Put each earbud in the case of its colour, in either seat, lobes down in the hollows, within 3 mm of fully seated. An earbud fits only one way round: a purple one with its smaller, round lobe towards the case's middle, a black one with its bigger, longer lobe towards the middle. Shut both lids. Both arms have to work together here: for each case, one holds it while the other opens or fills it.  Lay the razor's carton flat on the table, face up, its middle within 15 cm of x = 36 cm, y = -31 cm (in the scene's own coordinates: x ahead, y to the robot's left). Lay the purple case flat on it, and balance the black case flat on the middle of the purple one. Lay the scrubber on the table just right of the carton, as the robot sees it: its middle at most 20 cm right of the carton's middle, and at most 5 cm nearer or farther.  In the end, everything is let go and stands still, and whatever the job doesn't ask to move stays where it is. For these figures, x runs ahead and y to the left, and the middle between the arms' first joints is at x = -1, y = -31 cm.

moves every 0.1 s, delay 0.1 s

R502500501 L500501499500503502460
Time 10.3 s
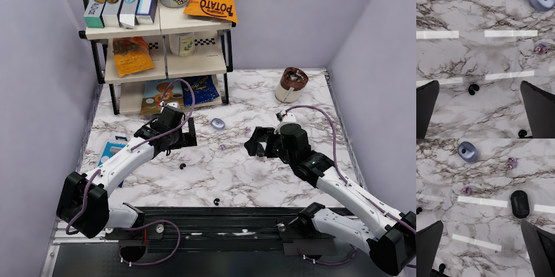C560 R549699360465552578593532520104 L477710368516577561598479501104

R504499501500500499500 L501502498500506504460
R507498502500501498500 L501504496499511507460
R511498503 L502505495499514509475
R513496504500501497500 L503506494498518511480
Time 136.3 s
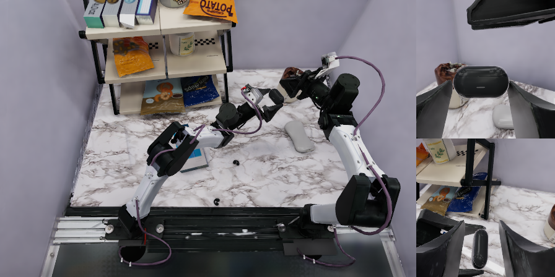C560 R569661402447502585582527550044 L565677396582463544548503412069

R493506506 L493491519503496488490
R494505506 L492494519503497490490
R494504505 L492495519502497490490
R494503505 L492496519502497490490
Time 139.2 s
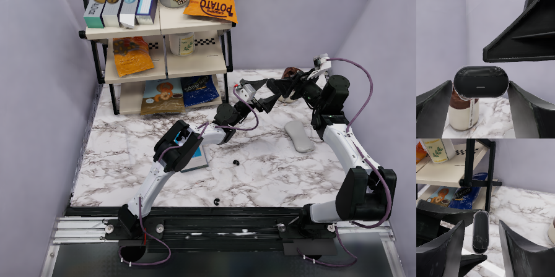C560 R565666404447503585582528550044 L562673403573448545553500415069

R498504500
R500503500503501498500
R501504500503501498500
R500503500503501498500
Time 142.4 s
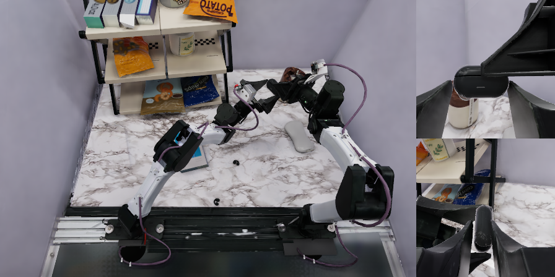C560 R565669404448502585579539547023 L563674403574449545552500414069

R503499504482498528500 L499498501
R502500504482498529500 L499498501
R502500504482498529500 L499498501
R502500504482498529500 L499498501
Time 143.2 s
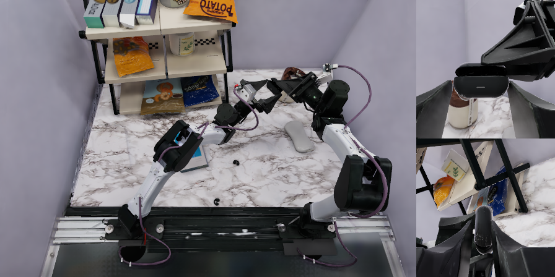C560 R568670406449502586549583527023 L563674403573449545552499415069

R501501502483498529500 L500498500
R501502502483498529500
R501503502483498529500
R501504501484499528500
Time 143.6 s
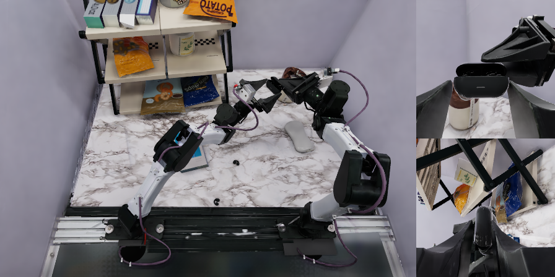C560 R568671407448503585527596513023 L562673403572448546553499415069

R501505500484499528500 L502501500
R501505500484499528500 L502502499
R500505500484498528500 L502502499
R500506500484498528500 L502503499
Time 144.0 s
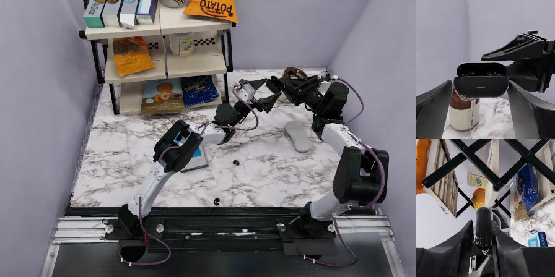C560 R569672408449503586503600498023 L562672403572447546553499415069

R500505499484498528500 L502503500
R500504498489499522500 L502503500
R500502498493498515500 L502503500
R499501498496498509500 L502503500
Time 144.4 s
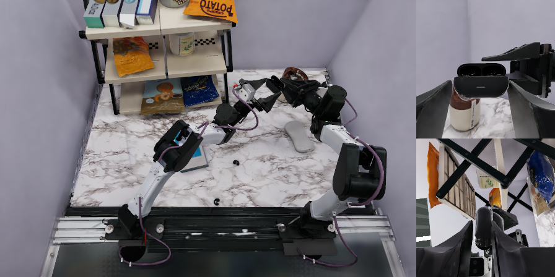C560 R570673408449503586483598486022 L562672403572447546553499415069

R499501498498498506500 L501503500
R498501498499498504523 L501503500
R498501498500498503523 L501504500
R498501498500498502518 L501503500
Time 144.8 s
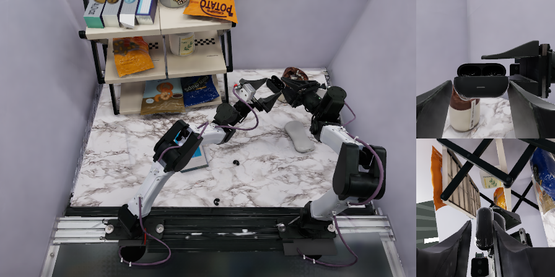C560 R570673408449502586479597485043 L562672403573448545553500415069

R498503498
R499503498
R500503499
hold
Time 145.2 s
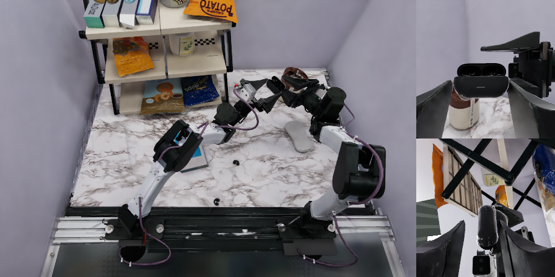C560 R569673407447501585478596485044 L563673403573449545553500415069

hold
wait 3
R506501492
R511501484
R518500472
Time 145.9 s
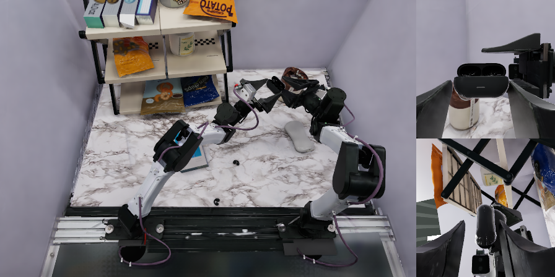C560 R571676406448503585477596482044 L563673403573449545553500415069

R521491462
R513482468505499499500
R506488475503497495500 L494498499500499500490
R501500482499496492500 L488496499499498500490
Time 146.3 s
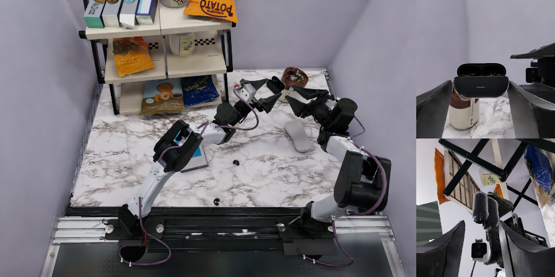C560 R578675398450502586477596484044 L563673403573449545553500415069

R498517488494496487500 L482493497499496501490
R497525491492496483500 L477488495499495501490
R489530495491495480500 L473483496499492501490
R484530499491494477500 L469482498499491500490
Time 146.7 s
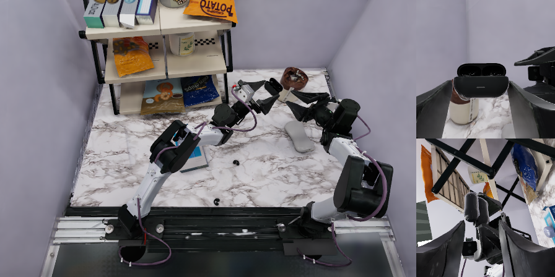C560 R578683395448516584488596475044 L559671400573451547553499415069

R478527501491494474500 L467486500498489501490
R474529503490493472500 L467491502497488502490
R473534500488493472500 L466494504496487503490
R475539498486494471500 L466495504495487504490
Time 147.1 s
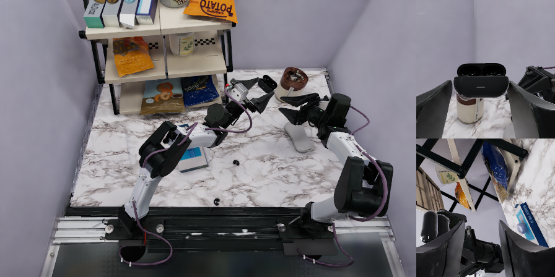C560 R570690396447534577512594467044 L551664397570450552559499419069

R477541493485494471500 L465496505495486504490
R477539490485493471500 L465497505494486505490
R479536486486492472500 L466498505494486505490
R481534483486491472500 L466501505493486506490
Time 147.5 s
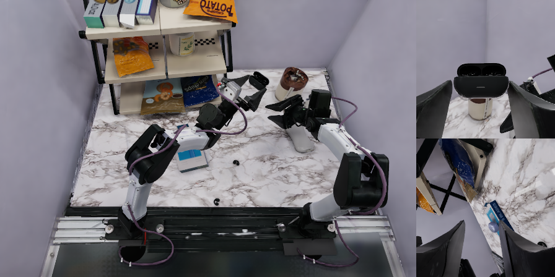C560 R560702393451557566536582456044 L542658395565452559567498426069

R482532478485491472500 L466502505493486506490
R483530476485490472500 L466504505493486507490
R483528472484489473500 L466505505493486507490
R485528469484489474500 L466506504493486507490
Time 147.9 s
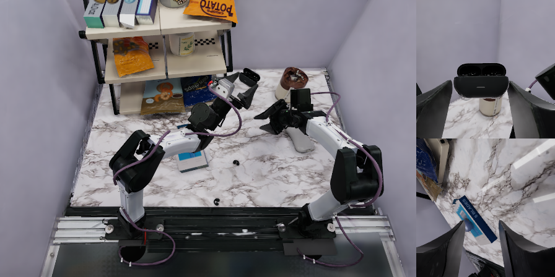C560 R552712387460576552559565451044 L533652393559454566574498433069

R486527466483489474500 L467507504493486507490
R487525463482489475500 L467508503492486507490
R487522462482489475500 L467509503492486507490
R487520461482489475500 L466510503492485507490
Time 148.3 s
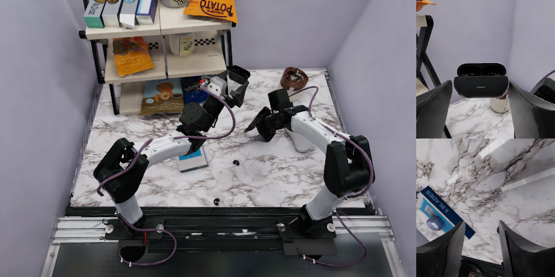C560 R544720378471590533576543451044 L524647391553457573580498441069

R490518461483489476500 L468511504492486507490
R493515464484490478500 L472514505492487508490
R497511468486493481500 L476517505492489508490
R503504478491496485500 L484521507493492507490
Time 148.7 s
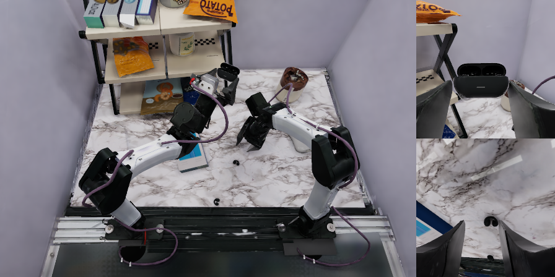C560 R538727369484597516587521455044 L516642389546459579586497449069

R503501481492497487500 L486523508493493507490
R503499483494497489500 L488523508494493507490
R500499485494497489500 L488522507494493507490
R500499484494497490500 L488518506495494506490
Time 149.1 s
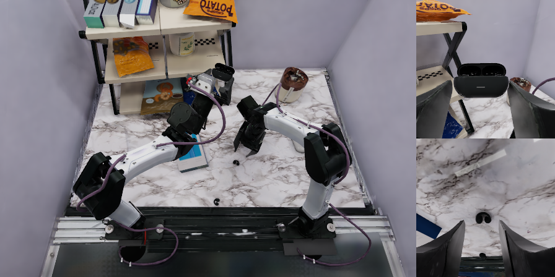C560 R537730365491599510590513459044 L513643389543462582588498453069

R500498486494498490500 L489516506495495505490
R501497487495499491500 L490517506495495505490
R501497488495499491500 L491519506495495505490
R502497487495499491500 L491519506495495505490
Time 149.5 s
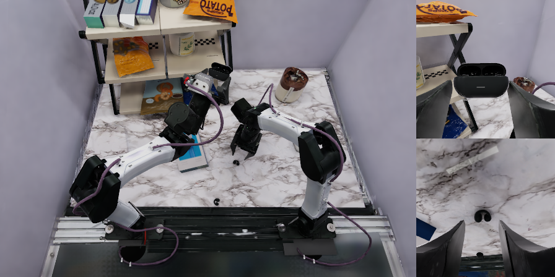C560 R535731362495600506592507461044 L510641388541462583589498455069

R503496489496499492500 L493520507495496505490
R504495491497500493500 L495519507495496505490
R505493493498500494500 L496520507496497505490
R505493495498500494500 L497520507496497505490
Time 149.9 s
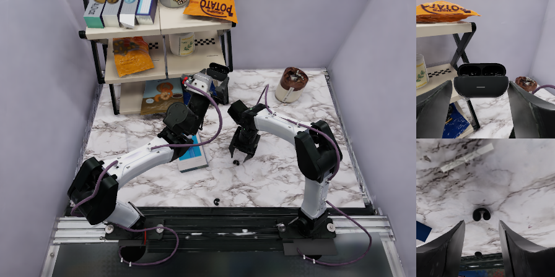C560 R535732361497600504592504461044 L509641388540463584590498457069

R505493495498500494500 L497519507496498505490
R504493496499500495500 L497519507496498505490
R505494495499500495500 L498517506496498504490
R505497494498500496500 L499512505497498503490
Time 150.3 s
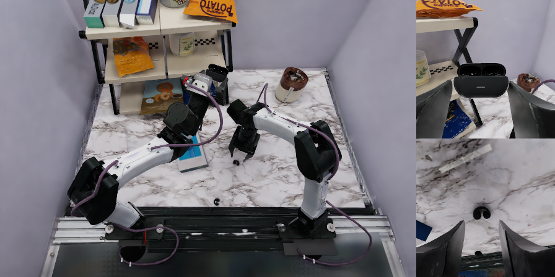C560 R535731361499600504592502462044 L508644389539466585591500458069

R504497496498500497500 L501507503
R502498498 L501504502
L502503501
L502502501
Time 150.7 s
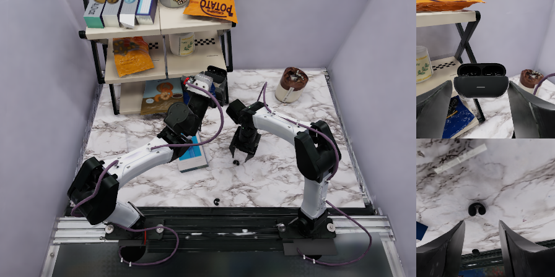C560 R536730360502600502592499462044 L508645389539468586591501459069

L502502501
L502502501
L502502501
L502502501
hold
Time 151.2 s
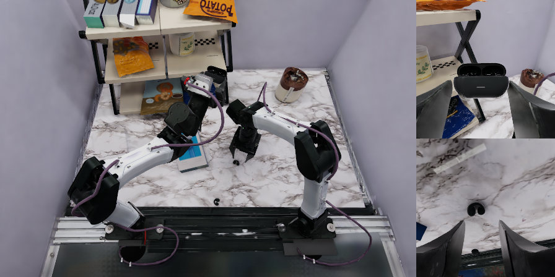C560 R536730360503600502592498462044 L508646390539468586591501459069

hold
L501498499
L500498499
L500498499
L500498499
L500498499
L500498499
L500498499
R493506498
R488509496500498501500 L500498499
R488510496
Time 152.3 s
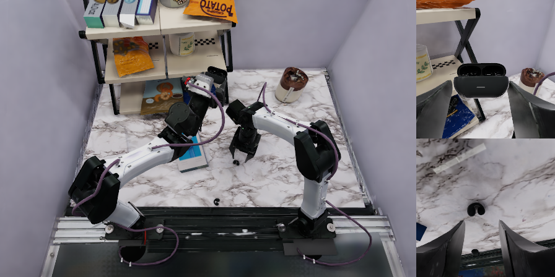C560 R535731359503600502593498462044 L508646390539468587591501459069

R492509498 L500498499
R497508500
R500510500
R501512498
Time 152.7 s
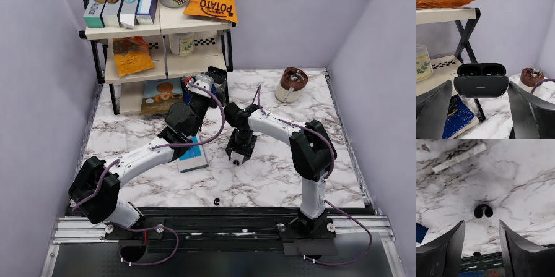C560 R532733359502600503593499464044 L508646390539468587591501459069

R502514497
R503515496
R503515497
R503512497
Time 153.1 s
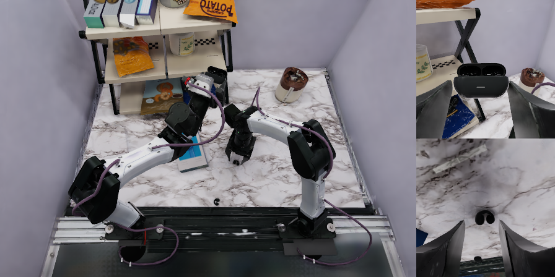C560 R532736359502600503593499464044 L508646390539468587591501459069

R503510497
R502509497
R503508496
R503507496
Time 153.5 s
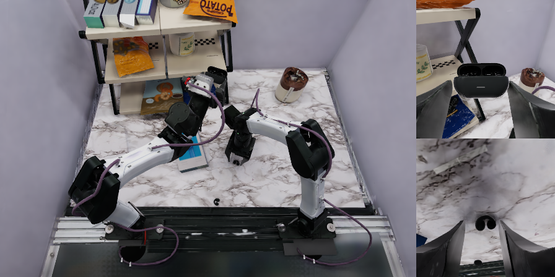C560 R532737360501600503593500464044 L508646390539468587591501459069

R504505496
R504505496
R504504496
R504504495
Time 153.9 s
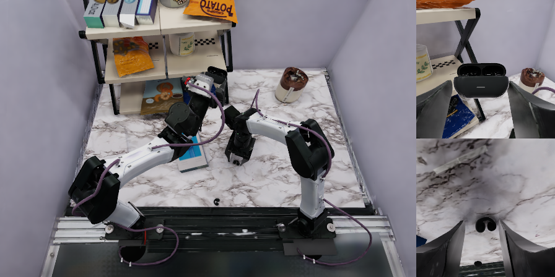C560 R532738359501600503593500464044 L508646390539468587591501459069

R503504496
R501502497
R501501498
R501501498
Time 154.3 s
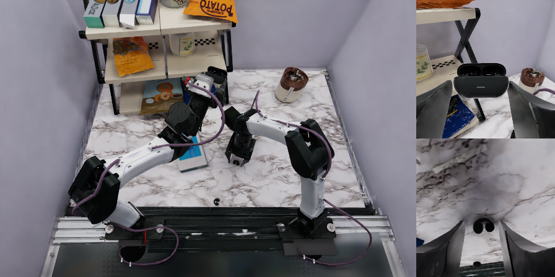C560 R532738359502600502593499464044 L508646390539468587591501459069

R501501498
R501501498
R501501498
R501501498
R502501498
R502501499
R502501499
R502501499
R502501499500500499495
R502501499500500499495
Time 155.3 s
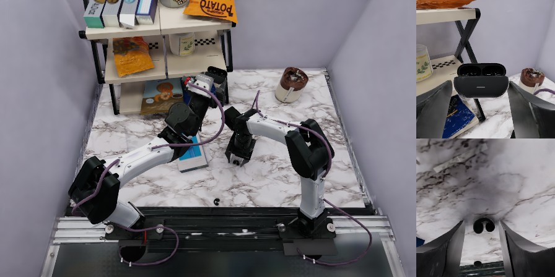C560 R532738359501600502593500463044 L508646390539468587591501459069

R502501499500500499495
R502501500500500499492
R502501500500500499495
R502501500500500499492
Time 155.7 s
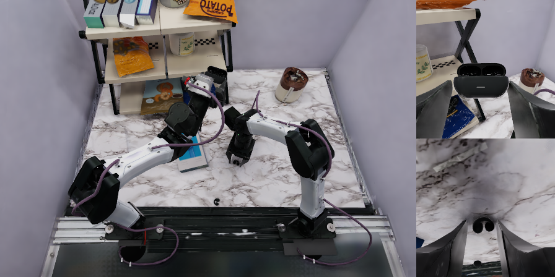C560 R532738358501600501593500463034 L508646390539468587591501459069

R502501501501500499492
R502501501501500499495
R501501501501500499492
R501501502501500499492
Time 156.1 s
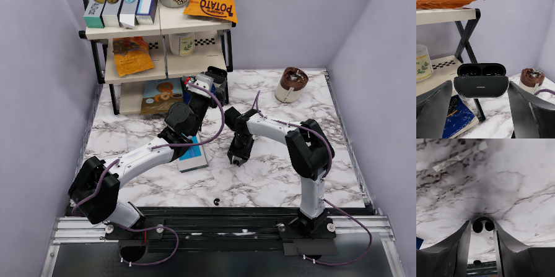C560 R532738358501600501593499463027 L508646390539468587591501459069

R501501502501500499492
R501501502501500499492
R501501502501500499495
R501501502501500499495
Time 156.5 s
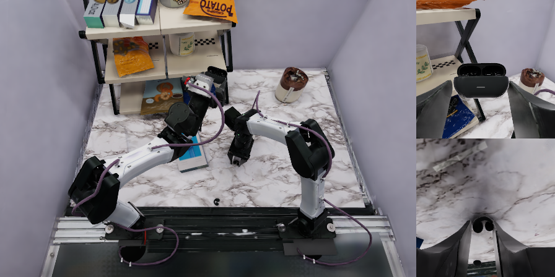C560 R532738358501600501593499463027 L508646390539468587591501459069

R502501502501500499506
R501501502
R501501502
R501501502
R501501502
R501501502
R501501502
R501501502
R501501502
R501501502
R501501502
R501501502
R501501502
R501495502 L501500499
R501489502 L502499497500498501490
R501477502 L504499495499496501490
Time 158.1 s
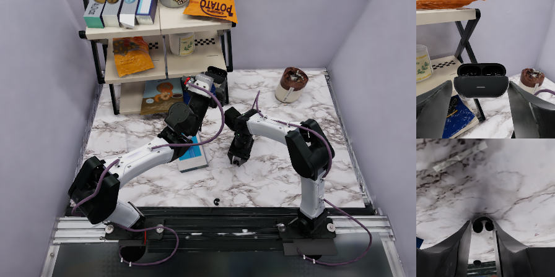C560 R532738358501600501593499463027 L508646390538468587591501460069

R501466503 L505499493499494502490
R509455506503499500500 L506498493499494503490
R514445510505499502500 L504498495499493503490
R521439511507498504500 L502498497499493503490
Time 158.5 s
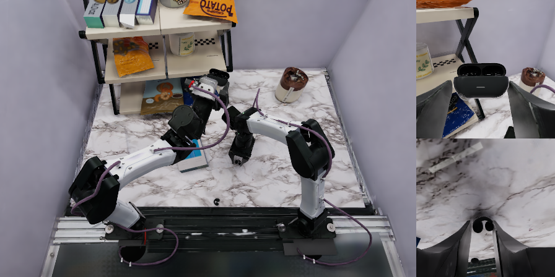C560 R535735358505600500593495463027 L510646387535469588593502463069

R517446511507497504500 L501501499498494503490
R520447512508496504500 L503504500498495503490
R522450512508494504500 L504505501498496503490
R527448512509494504500 L506507500498496504490
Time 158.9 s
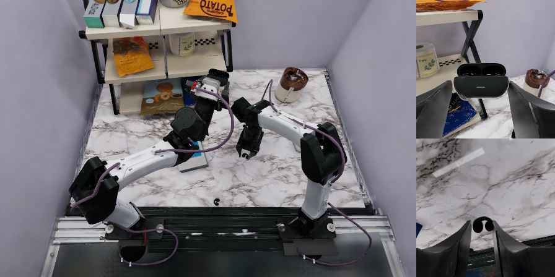C560 R542725360505600504593497462027 L510645386531469590595502468069

R524451512509495504500 L507507501498497504490
R524449512511494504500 L509510502498497504490
R525450512511492503500 L511512503498496504490
R529448513512492503500 L514515504497496504490
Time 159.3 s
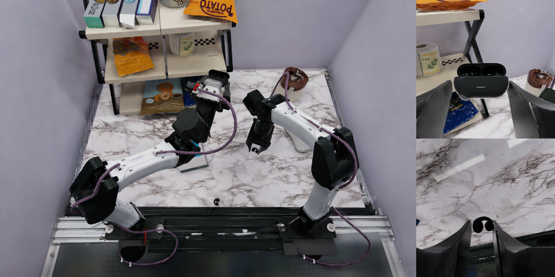C560 R550717363504599510593500464027 L510645385528470591596503471069

R525452513511493503500 L513513504498497503490
R524450512513493502500 L513513505498497503490
R524449512514492502500 L514513505499497502490
R529446513515492501500 L518515505499497502490
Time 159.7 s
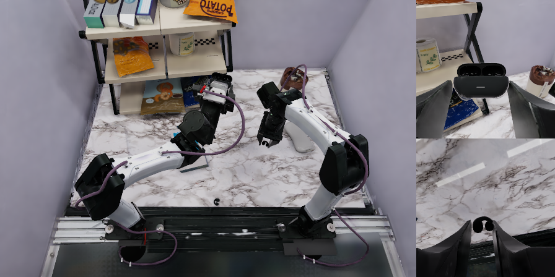C560 R559709366504598517594502466027 L513648385526471592597504474069

R525450512514493502500 L517514504
R524448513515493501500 L519516505
R523448513515493500500 L520516506500498501490
R527444514516493499500 L524518507
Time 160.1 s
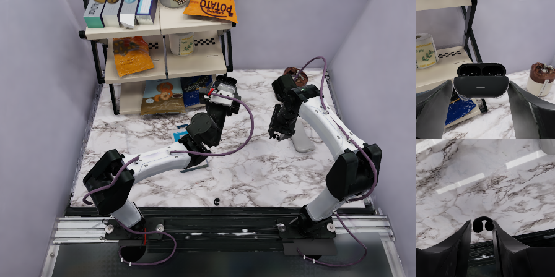C560 R567701369504597525595504469027 L517652386524472593597504476069

R523449512515494499500 L522518505
R520446512516493499500 L524520505500498501490
R518444513517493498500 L525518506
R519438517519493497500 L530520507
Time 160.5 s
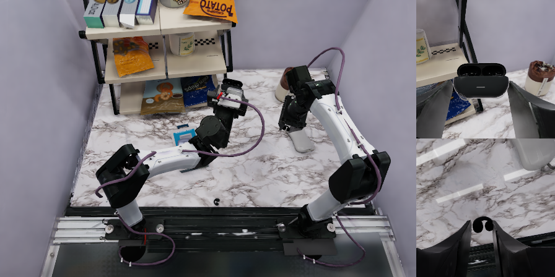C560 R574692373506594535596504471027 L524657387523471593597504477069

R516444514517494498500 L526520505
R509443514518494497500 L529524505501499501490
R502443514519494496500 L533524505502498500490
R498440516520494496500 L538525506502498499490
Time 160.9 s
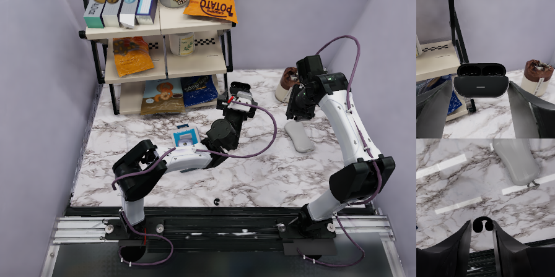C560 R578681378509589546596504474027 L532662389522470593598503478069

R492442518521495495500 L541530505502498500490
R485446518520494495500 L541530504
R482452519519495495500 L540526504502498500490
R481457521518496495500 L542524502502498500490
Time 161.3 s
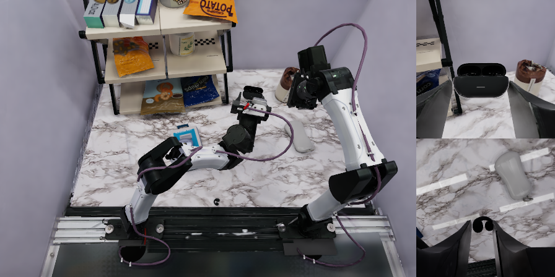C560 R575670383511580559598502478027 L544670390520468593598502480069

R481460523519497496500 L544524500502498501490
R480461523519497496500 L545525499502498501490
R481466524519498497500 L546523498502498502490
R483469524519498498500 L544521497501498503490
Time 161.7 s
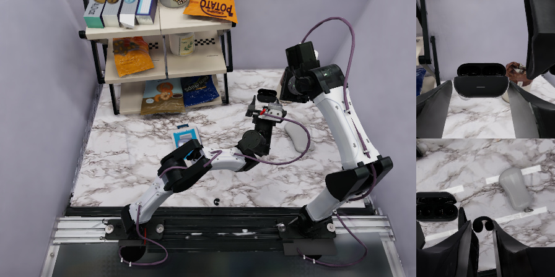C560 R569666387515574566598497481027 L558673390517464592598498481069

R487472521517499500500 L535517498500498504490
R496483519514499501500 L521515499499498505490
R502493515510499501500 L511516501499499507490
R505499512508498501500 L507517503498499508490
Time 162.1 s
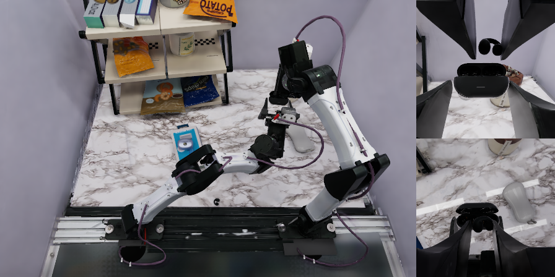C560 R567667392516569571598497481027 L565673389514461591598496483069

R505491510509497502500 L507518503498500508490
R504480509511497503500 L507518502498500507490
R503475507512497504500 L507517503498500507490
R503475507511497504500 L506514502499500505490
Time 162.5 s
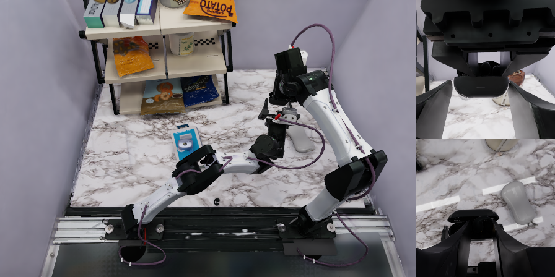C560 R568673393518569570598495480027 L565675389515462591599498483069

R503478506510497504500 L506511502499501505490
R502479506510496504500 L504507501499501503490
R501480505509496504500 L503502500
R500478504509496504500
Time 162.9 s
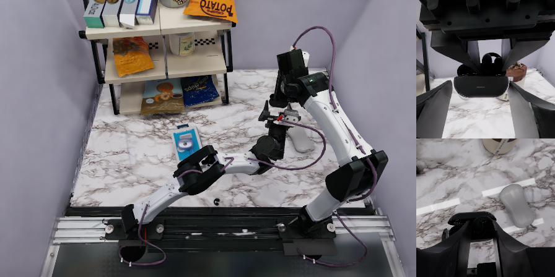C560 R570675394519569570598494479027 L566678390516464592599502484069

R498474504510496504500 L501498499
R498473503510496504500 L500497500
R497473503510496504500 L500497499
R497472503509496504500 L500497499
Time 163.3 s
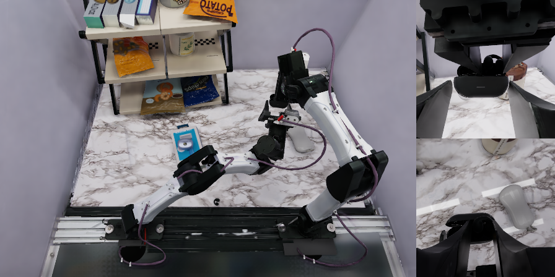C560 R570676395519568571598495479027 L566679390516465592599503484069

R498472503509496504500 L500497499
R497472503509496504500 L500497499
R498474502508496504500 L500497499
R498479502507497503500 L500497499
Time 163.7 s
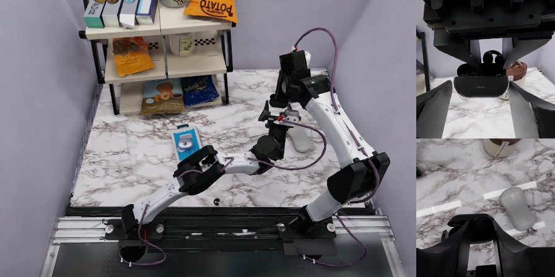C560 R570672395516566574598497481027 L566679390517465592599503483069

R498486502504498502500 L500498500
R498494503 L499498500
R498498502 L499498500
R499501502 L499498499
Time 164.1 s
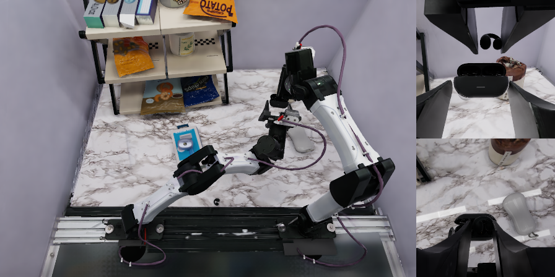C560 R570668395513563577599500483027 L567678390517464592598503483069

R500503501
R500504501
R500505501
R500505501
